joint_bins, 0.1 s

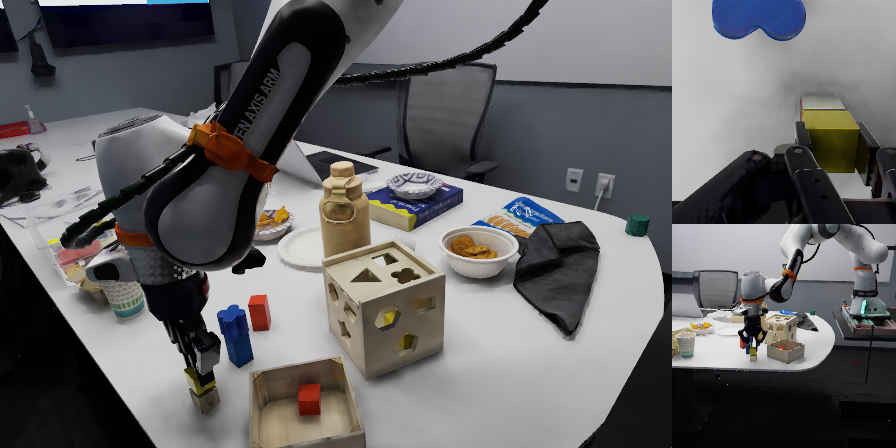R joints 25 57 13 -87 -18 142 -44, 563 404 61, 1 -1 -100, -100 0 -1, 30. Camera 78 555 481, 68 -60 -42, -69 -72 -8

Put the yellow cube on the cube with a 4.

128 129 128 128 128 129 128 0
